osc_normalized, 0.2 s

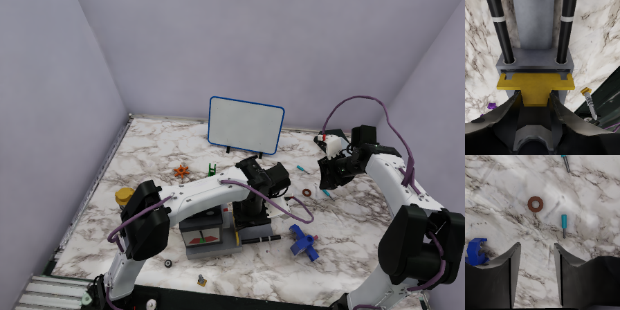R 397 -294 132, 40 30 -87, 59 -81 -1, 44. L 231 -10 112, 2 -8 -100, -97 -22 0, 36. Camera -77 5 810, 63 4 -78, 9 -100 3

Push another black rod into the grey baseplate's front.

[0.000, 0.000, 0.000, 0.000, 0.000, 0.000, -0.02, -0.001, -0.003, -0.001, 0.000, 0.000, 0.000, 0.53]
